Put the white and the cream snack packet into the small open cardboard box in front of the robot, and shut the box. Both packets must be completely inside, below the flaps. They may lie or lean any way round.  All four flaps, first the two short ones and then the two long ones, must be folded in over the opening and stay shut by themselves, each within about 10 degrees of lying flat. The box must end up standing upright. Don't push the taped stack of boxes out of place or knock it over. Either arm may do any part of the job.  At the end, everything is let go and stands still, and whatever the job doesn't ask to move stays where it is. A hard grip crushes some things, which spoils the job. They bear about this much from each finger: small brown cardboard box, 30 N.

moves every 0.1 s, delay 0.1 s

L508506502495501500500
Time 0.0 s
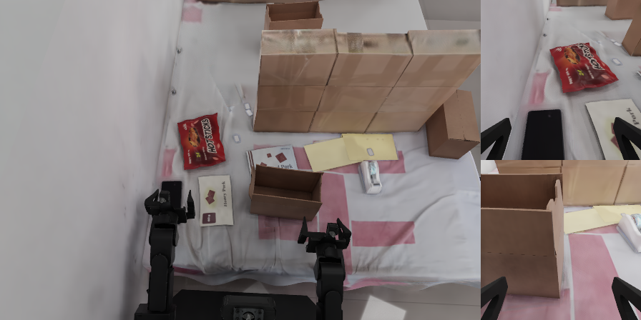C565 R563765326503534594600503496099e570776209 L448767349503536593600499497099e434778233

L516512504491502500500
L531517509487504499481
L541526512483505498481
L546532514483505499477
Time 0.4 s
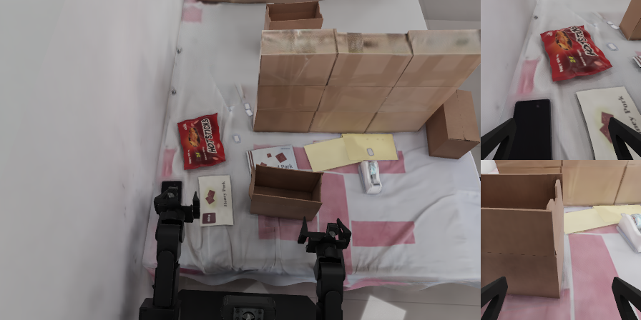C565 R563765326503534594600503496099e570776209 L456772350505550586600499494084e438779238

L546536514482504500488
L540535513485503501493
L533532513489502501500
L520527509492501501500e501497517
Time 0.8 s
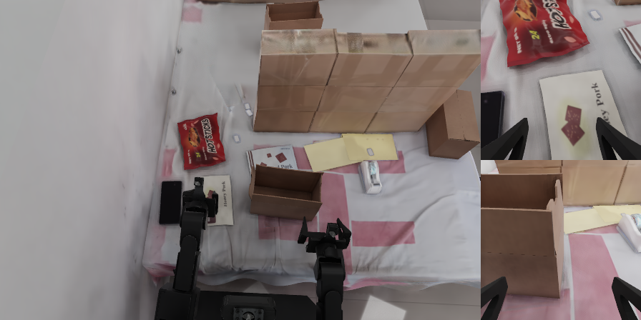C565 R563765326503534594600503496099e570776209 L472783354508566574600498491065e447779248

L512522506494500501500e494497514
L505512503497502503500
L497507502498501503500
L495504501
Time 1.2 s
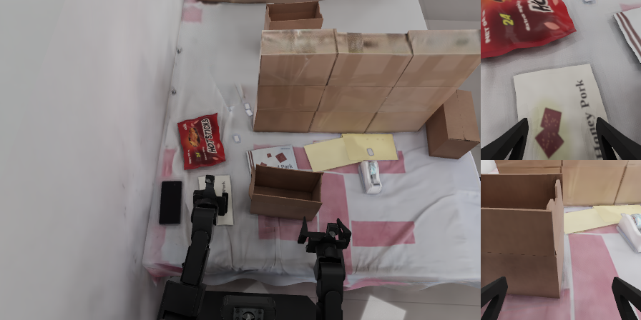C565 R563765326503534594600503496099e570776209 L478789356509571570600498490065e448778252

L495503502
L495503501
L495504501
L496503501
L499502500
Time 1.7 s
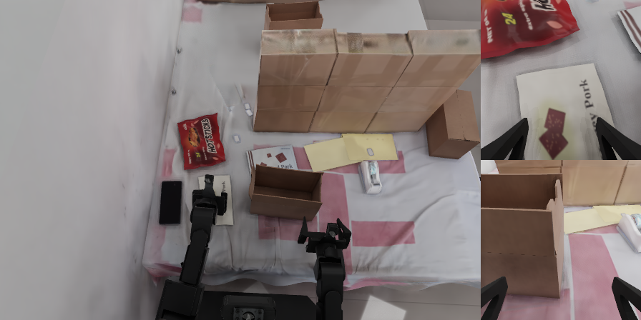C565 R563765326503534594600503496099e570776209 L477789356507571570600499490065e447778252

hold
hold
L499504500
L499508500
L500515499
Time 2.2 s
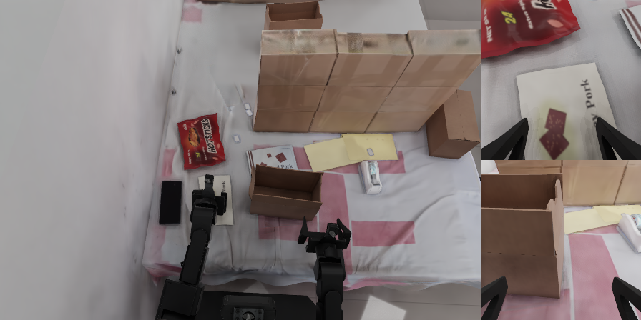C565 R563765326503534594600503496099e570776209 L477790356507571570600499490065e447778253

L500520498
L500520497e491499498
L500519495e490499498
L500514492
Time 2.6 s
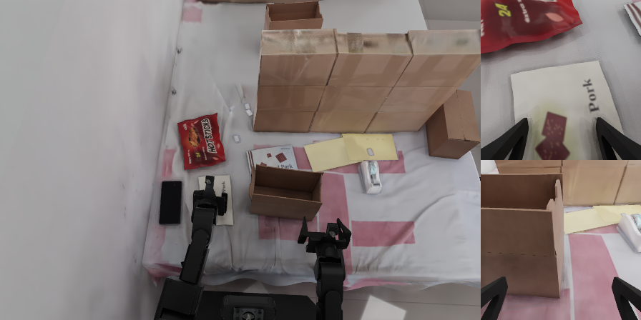C565 R563765326503534594600503496099e570776209 L477794357507570571600499490065e446778253

L502511490498502499500
L505510479498504499500
L505509469498505500500
L509509456498505499500
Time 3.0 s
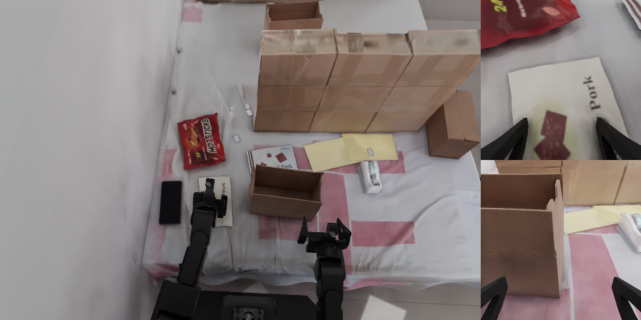C565 R563765326503534594600503496099e570776209 L477795355509570571599500487065e443778250

L511508450498505499500
L514507445498504499500e493501455
L515507443497503500500e495499453
L518507443497505500500
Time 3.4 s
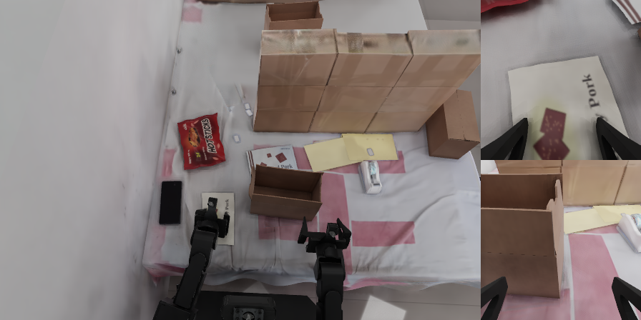C565 R563765326503534594600503496099e570776209 L481796338513569571598500482065e440779236

R500500499 L521507444497506499500
R498500494503497497500 L523507445497509500500
R495500488506495495500 L525507447497512499500
R491507477507492492486 L523508452497514500500
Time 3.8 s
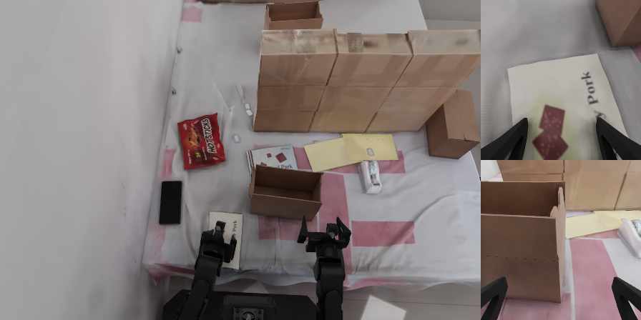C565 R562764326501528596600501499099e571774205 L489796317522569569595500470065e437777220

R487510471509488488486 L521507456497515500500
R482515469509487487483 L516507465497512500500
R479520469510487487491 L512507472497510500500
R474524470510486487486 L508505481497506500500
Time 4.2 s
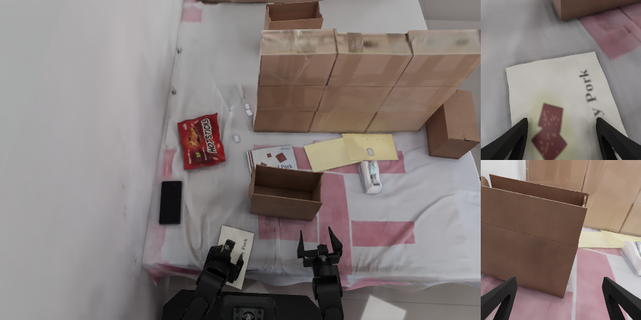C565 R556764317491512599598484511078e576769194 L495796307532569565590500456065e432775215

R475531471508486487491 L504502486497503500500
R475531472508485487486 L502494495
R475531472509485486491 L501487503
R475531472511485485487 L498478523499500500494
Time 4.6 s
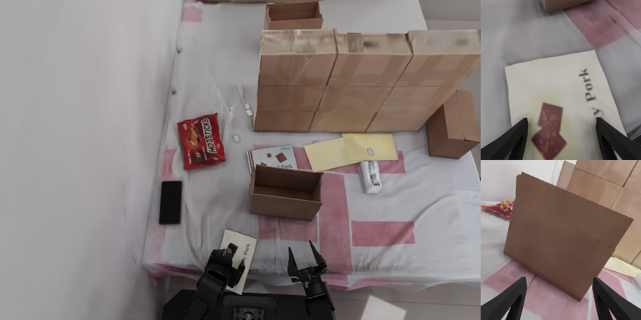C565 R544770307472497596589461525060e580764187 L496795303534572560588500452065e431775216

R475532471511485485491 L497472541500499500494
R475533471511484485486 L494470561503499499492
R475532472512483484491 L495478566501500498500
R475532473513482483490 L492490568499500500494
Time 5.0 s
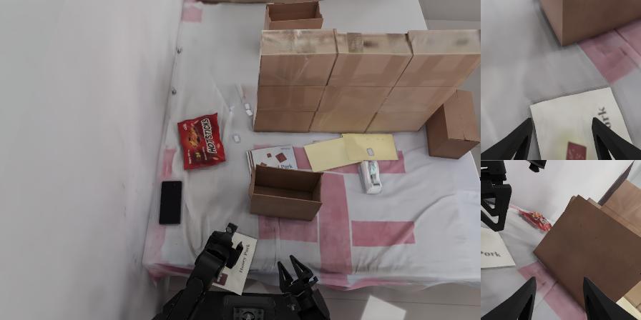C565 R533778297450486585571436530042e583763187 L495787319534574558586500450056e432777233

R474531476515482482494 L493495569498501500500
R475529481516481482500 L494498568497502499494
R475526484517481482500 L494499568497503499500
R477524487518481481500 L494501568497503500494
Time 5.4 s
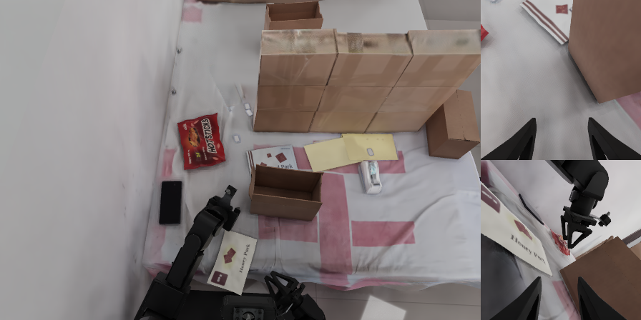C565 R521788287426484565542413526034e586764191 L494783346537574555584498445049e433774259

R477523488518480481500 L497502568496504499500
R481518494517482483500 L501503567495505499494
R484514497516483484500 L504504567495505499500
R488510498512487487500 L516506561495506498492
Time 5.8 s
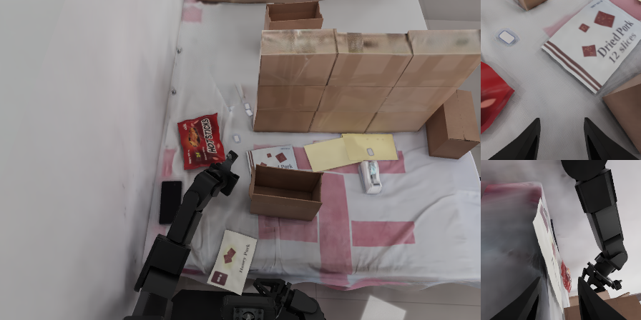C565 R511794283409493540512401509034e589767201 L495781373542576550579497438041e435763284

R493506500509490491500 L530508555495508497494
R497505499505494495500 L546514539496510497494
R501504501501498498500 L550519528497508498500
R502504499 L549524512499507500500
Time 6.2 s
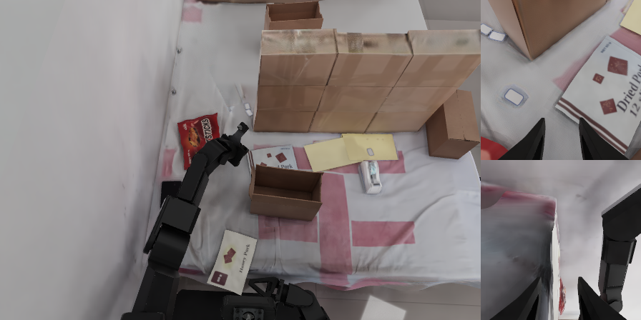C565 R508795283404498530501400499034e591769207 L509780397551573546570495429031e445746306

R502504499 L547529501501505501500
R502504499 L535525495502503501500
R502504499 L525520493502502501500
R502503499 L514509496
